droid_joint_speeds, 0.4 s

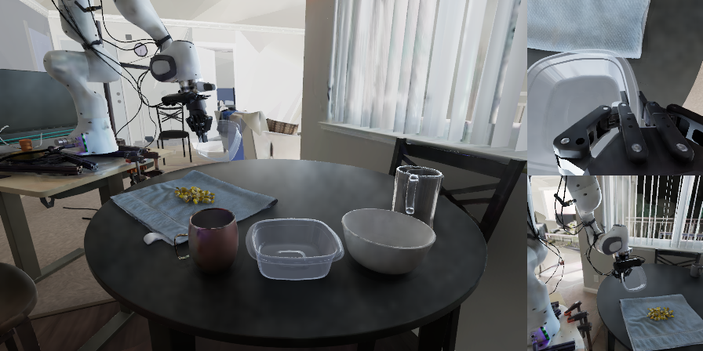R joints -30 7 35 -150 -1 163 -64, 466 52 149, 12 6 -99, -94 34 -9, 17. Camera 1003 -863 313, -29 91 -29, 95 30 0

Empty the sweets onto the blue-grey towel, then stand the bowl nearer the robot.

[0.73, 0.32, -0.24, 0.46, -1.15, -0.80, 1.37, 1.00]
